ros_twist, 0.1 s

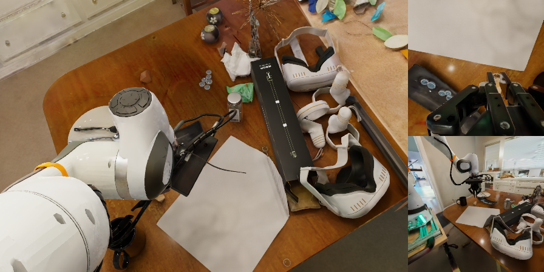R 474 -180 138, 0 -1 -100, -69 72 -1, 15. Camera 128 -244 866, 52 -5 -85, -32 -94 -13

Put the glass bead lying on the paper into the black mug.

twist: {linear: {x: -0.061, y: 0.253, z: 0.033}, angular: {x: 0.02, y: 0.01, z: -0.19}}
gripper: {position: 0.000}
